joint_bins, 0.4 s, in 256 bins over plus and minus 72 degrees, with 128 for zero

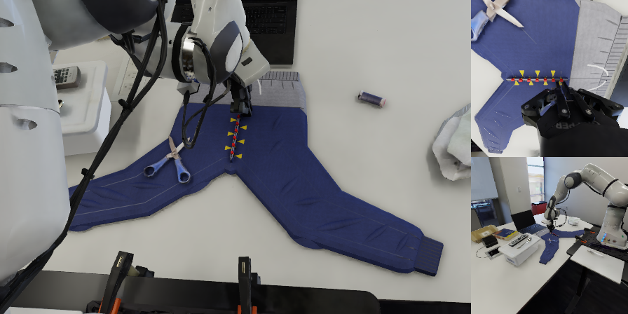R joints 9 59 -13 -99 18 157 78, 621 -62 32, 0 -6 -100, 100 -6 0, 12. Camera 4 -199 850, 51 16 -85, 9 -99 -13

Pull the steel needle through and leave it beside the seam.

126 121 130 124 129 126 125 36
